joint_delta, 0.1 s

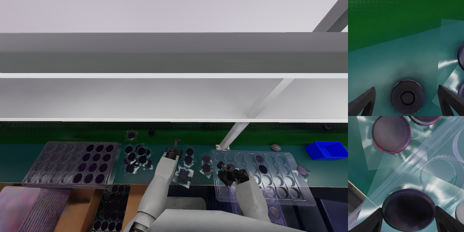R joints 24 -4 -8 92 51 -25 56, 311 -274 70, 20 20 -96, 71 -71 0, 63. L joints -6 0 -17 -75 1 43 -4, 471 65 60, 42 -11 -90, -25 -97 0, 75. Torso joints -30. Base. Camera 164 59 1012, 56 2 -83, 2 -100 -1

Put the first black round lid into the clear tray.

R501500498493496507495488 L500506484509518491494501 B500500500
